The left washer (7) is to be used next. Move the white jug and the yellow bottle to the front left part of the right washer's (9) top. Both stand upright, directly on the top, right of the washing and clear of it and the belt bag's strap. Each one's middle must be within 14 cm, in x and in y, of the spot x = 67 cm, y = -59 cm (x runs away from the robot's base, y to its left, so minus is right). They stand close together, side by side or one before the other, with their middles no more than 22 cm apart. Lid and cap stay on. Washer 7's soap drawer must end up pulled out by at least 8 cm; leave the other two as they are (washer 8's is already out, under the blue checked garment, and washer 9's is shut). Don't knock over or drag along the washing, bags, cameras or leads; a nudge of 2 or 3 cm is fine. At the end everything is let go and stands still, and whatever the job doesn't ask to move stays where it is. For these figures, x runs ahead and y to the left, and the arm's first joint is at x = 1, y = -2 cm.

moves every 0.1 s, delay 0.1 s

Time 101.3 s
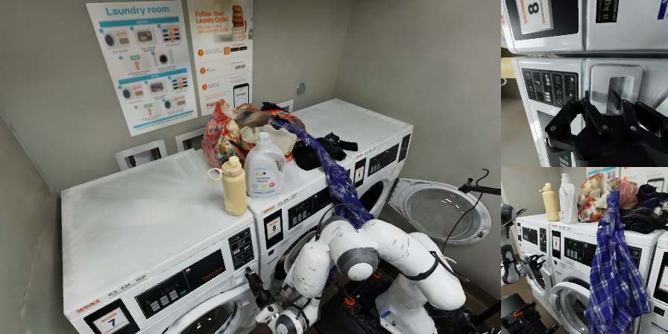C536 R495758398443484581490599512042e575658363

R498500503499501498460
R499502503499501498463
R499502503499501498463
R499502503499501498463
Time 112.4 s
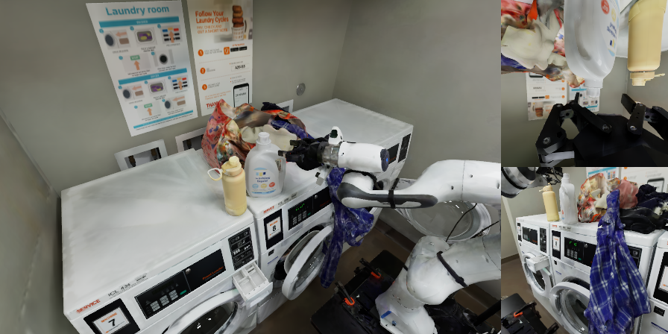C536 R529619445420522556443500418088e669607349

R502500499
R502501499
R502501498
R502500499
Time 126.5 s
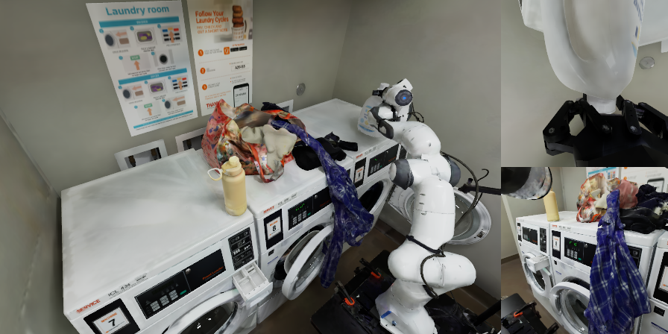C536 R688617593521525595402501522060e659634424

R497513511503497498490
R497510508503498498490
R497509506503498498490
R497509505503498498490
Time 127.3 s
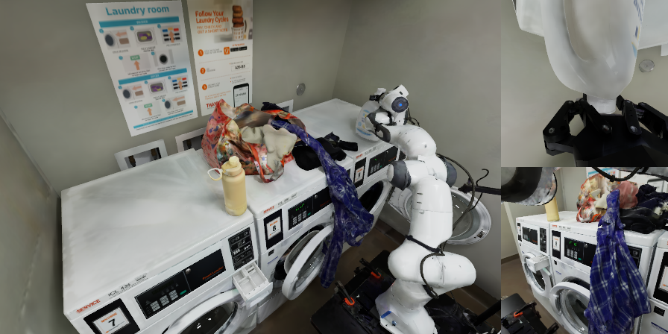C536 R688624595520524595402501521060e660637426

R498507501502499498490
R498505501502499498490
R498505501
R498505501
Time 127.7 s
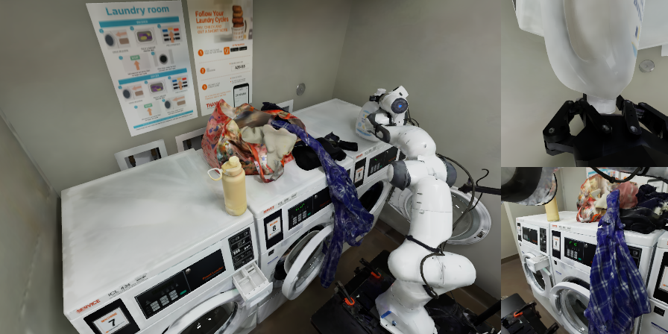C536 R688624595521523595402502521060e660637426

R497505501
R497505501
R497505501
R497505501
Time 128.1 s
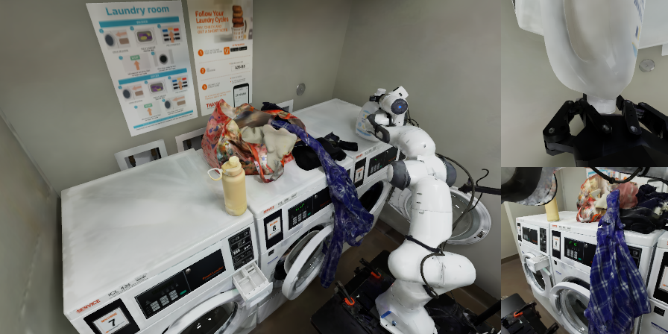C536 R688624595520521596402502521060e659637426

R498505501
R499505501
R500505501
R500505501
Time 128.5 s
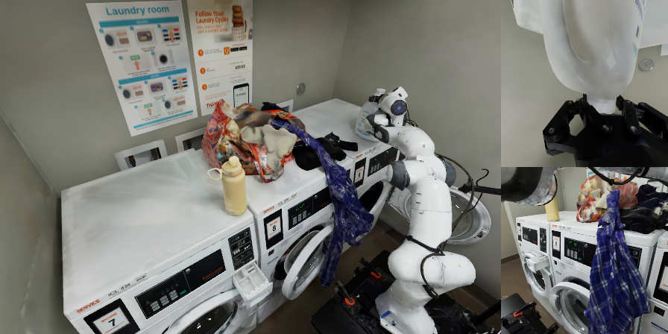C536 R687624595520520596402503520060e659637427

R500505501
R500505501
R501505501
R501505501
R501505501
R501505501
R501505501
R501505501499500501528
R501505501499500501528
R501505501499500501528
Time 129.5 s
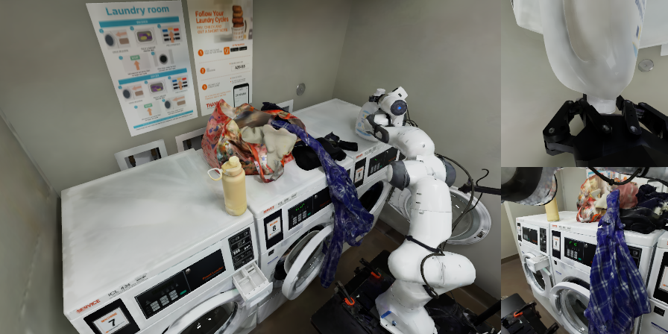C536 R687625595520521596402502520069e659637427

R500501501499500500520
R500500500499500500510
hold
hold
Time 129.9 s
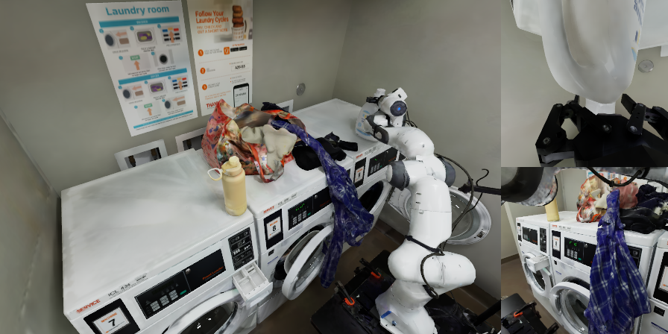C536 R687626596520521596402502520088e659637427

hold
hold
hold
hold
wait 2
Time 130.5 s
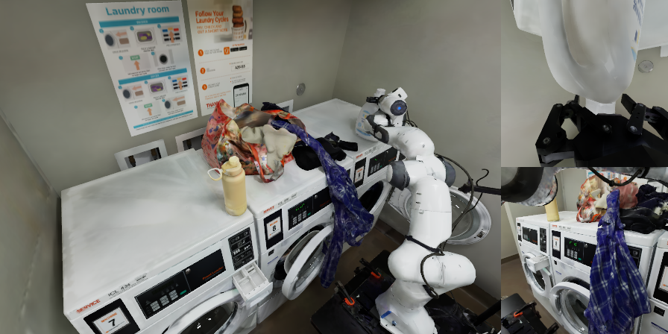C536 R687626596520522596402502520088e659637427

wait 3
R498496490
R496494480
R492492466
R489490454
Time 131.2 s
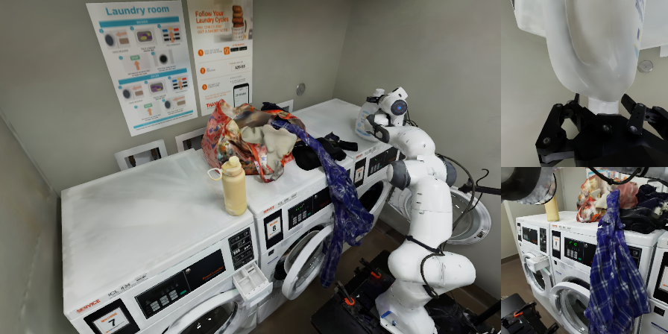C536 R687624594520522596402503520088e658634424

R488490445
R492495454
R490498451499499502500
R487500450500498503500
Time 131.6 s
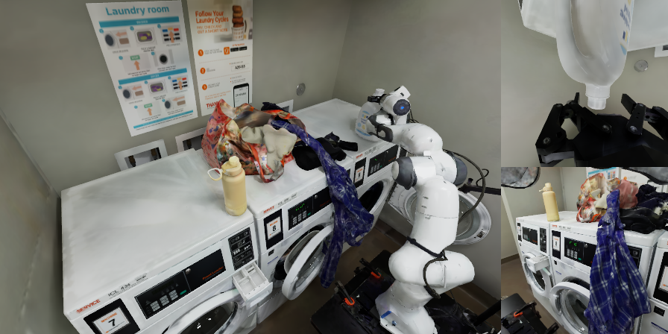C536 R683620583519522596402505519088e655624414

R483499447500497502500
R475499446499495502500
R470499446498494502500
R467499447498493502500
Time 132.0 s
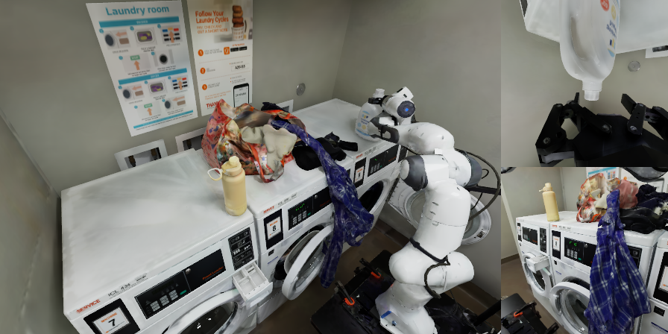C536 R677619572515523596401504515088e655616403

R465499450498491501500
R465500452498490501500
R467500455498490500500
R467501456498491499500
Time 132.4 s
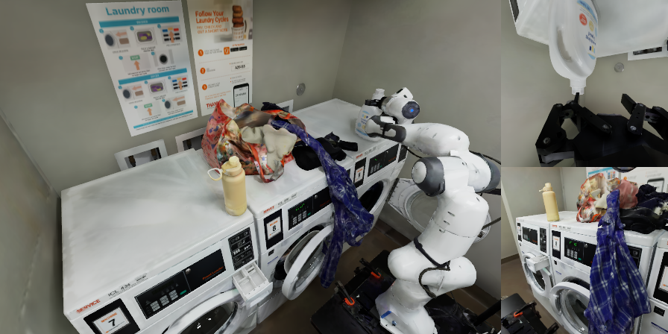C536 R665617561504526597400502504088e654610391

R468502457497491499500
R471502458497492499500
R475501459497492500500
R476501460497493500500
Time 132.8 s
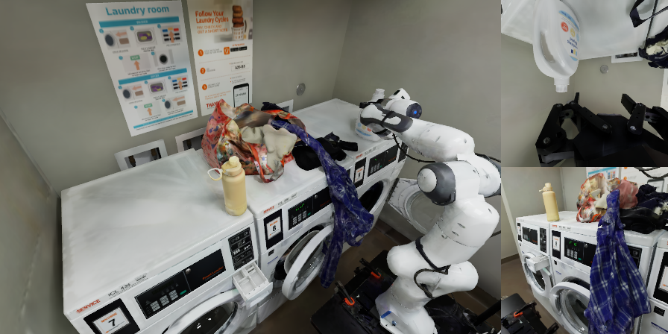C536 R652617550493528596400503492088e650606380

R476501461497493501500
R476501461497493501500
R477501461497493501500
R478501462497494502500
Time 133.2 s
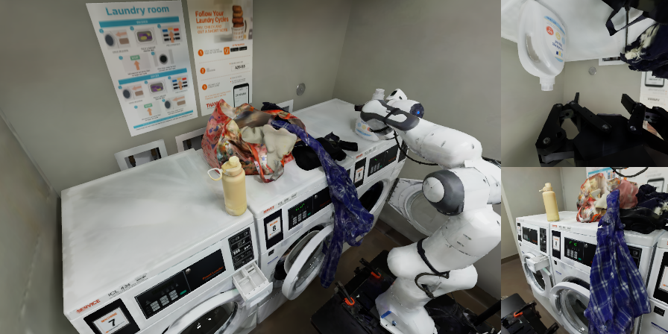C536 R640616541483531593402504481088e648605371

R478501462497494502500
R478502462497494502500
R478502462498494502500
R478502462498495502500
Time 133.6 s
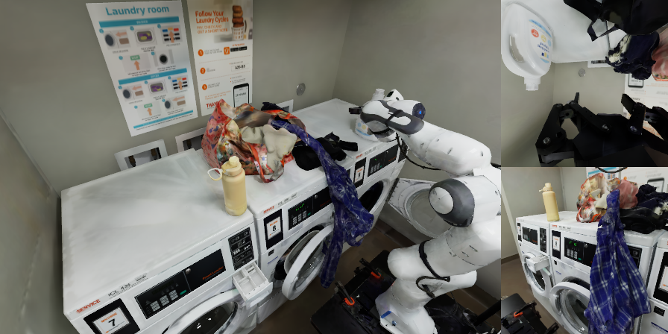C536 R628616531474534590404504471088e647604361

R478502463498495503500
R478502464498495503500
R478502464498496503500
R477501464498496503500
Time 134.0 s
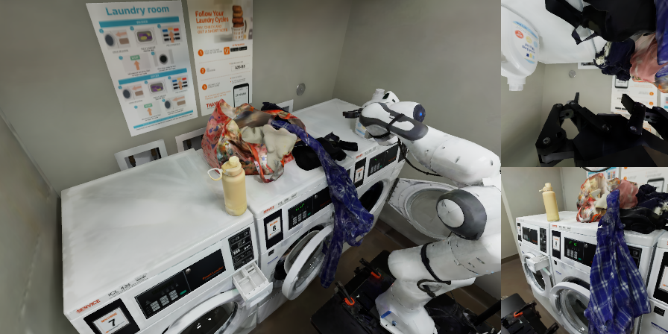C536 R617617521467536587407504463088e646605353

R477501465499497504500
R476502465499497504500
R476502465498497505500
R476503466498498505500
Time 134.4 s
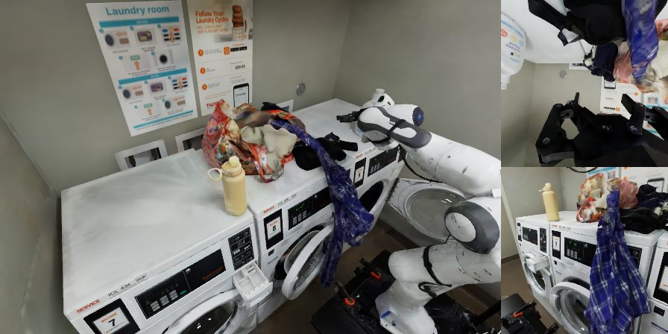C536 R606617511461537584410505456088e646606345

R476502467498498505500
R475502467498499505500
R475502467498499505500
R476502467499499505500
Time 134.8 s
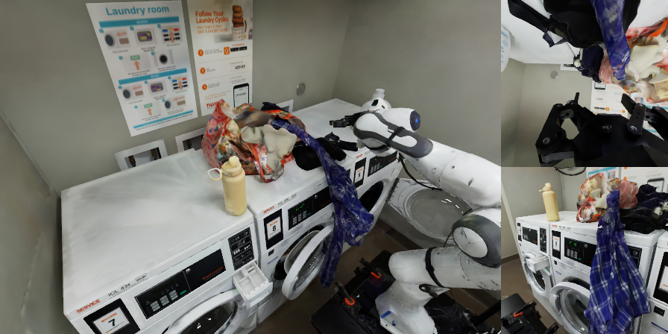C536 R595619501456539581413504451088e647607339

R476503467499499505500
R477502468499500505500
R476502469499500505500
R476501469499500505500
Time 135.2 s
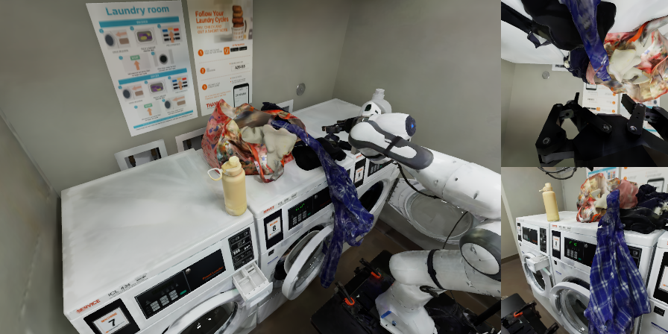C536 R584621491452539578416504446088e647609333

R476501470500500506500
R476500471500499506500
R475499471500499506500
R476498473500499506500
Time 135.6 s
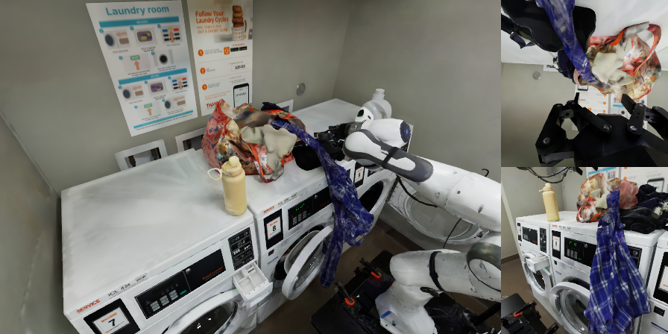C536 R573623480447540575419504441088e648611328

R475497473500498507500
R474497473501497507500
R474496474501497507500
R473496474501496507500
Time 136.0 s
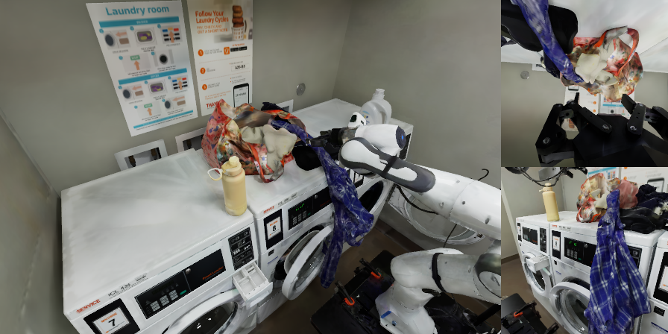C536 R562624470441540571424504435088e650613325

R473496475500495507500
R473495476500495507500
R473494477501494506500
R472494477501493506500
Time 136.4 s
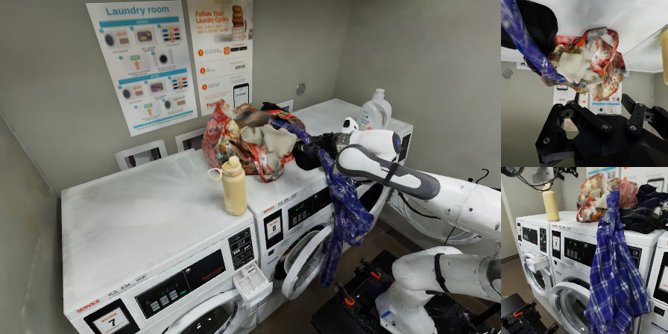C536 R551625460434539564431502428088e654613325

R471495479501493506500
R469495480501492506500
R468496482501491506500
R468495484501490506500
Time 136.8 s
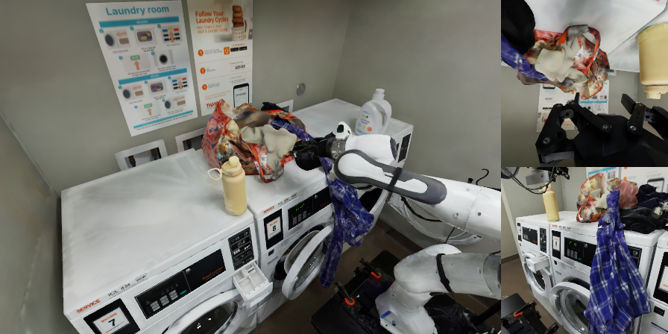C536 R540625449427537557439502420088e658612327

R467493485500489506500
R465492486500488507500
R464491488500488507500
R462491488500487506500
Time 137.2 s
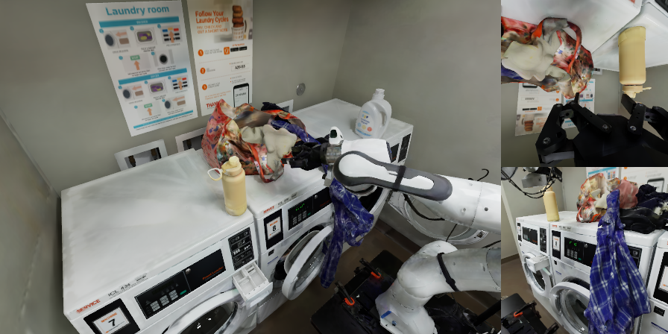C536 R530626439418535545453501412088e662610333

R461492489500487506500
R461492490500487506500
R461492490500487505500
R464493493499488505500
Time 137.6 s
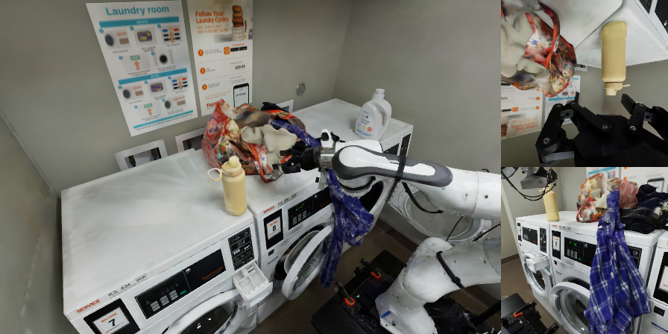C536 R519625430410532531468502405088e664607342

R468493496499490504500
R473494499499492504500
R479494503498494504500
R483495505498496504500
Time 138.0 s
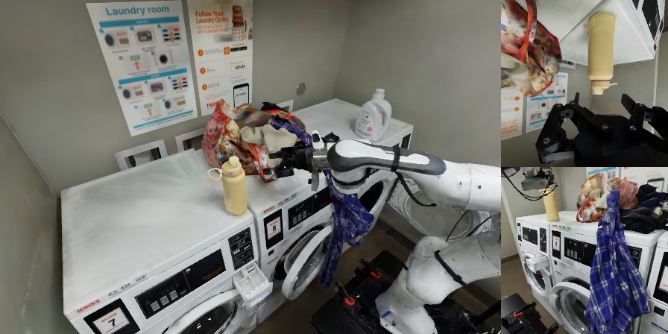C536 R510625424407530519480502402088e662606347

R486495508498497503500
R488495509498498503500
R489495510498499503500
R490496510498499503500
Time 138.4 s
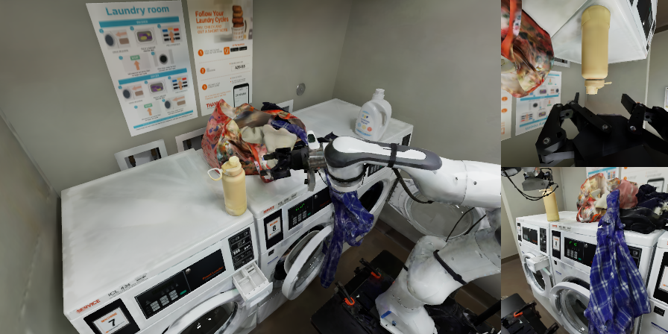C536 R507624421405529514486502401088e660605349

R491497510498499503500
R491497510498500502500
R493497513497501502500
R495497514497502502500
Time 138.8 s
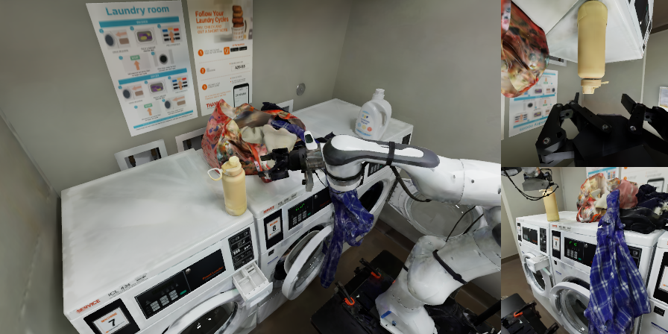C536 R505624419405529511489502401088e659605350

R497497515497502502500
R498497516498503502500
R499497516498503502500
R499497516498503502500
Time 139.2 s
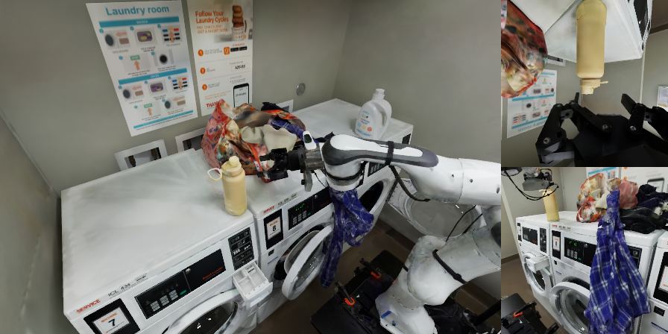C536 R504624419405529511490502401088e659605351

R499498515498503502500
R499499511
R499499506
R499499502
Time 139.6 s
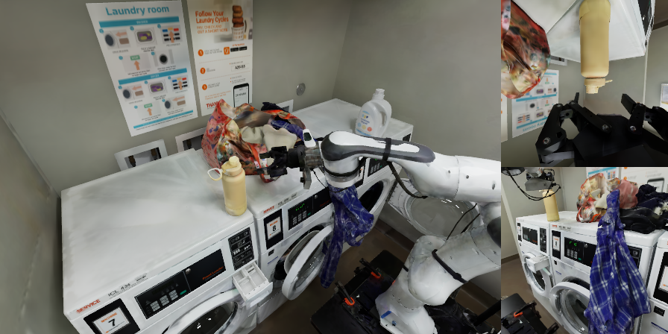C536 R504624423405527512488500401088e658605353

hold
hold
hold
hold
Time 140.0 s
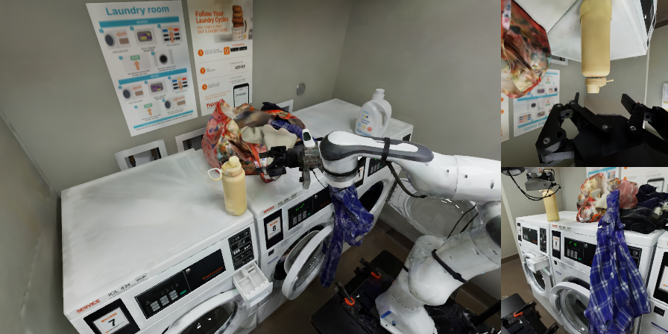C536 R503623423405527512487500401088e658605353

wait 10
R502501500
R494503501
R485506502
R471510505
R458513508
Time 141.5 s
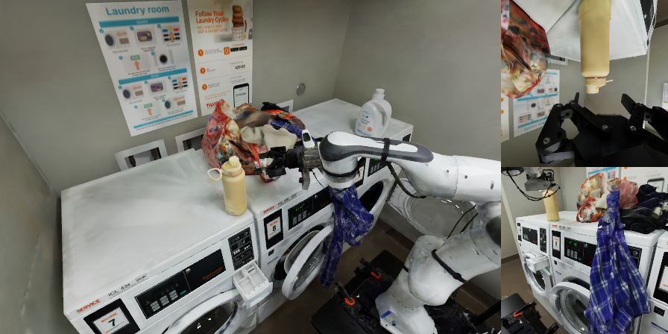C536 R502624422405527513487500401088e656604354

R451513511
R458510511
R461508511
R465505510
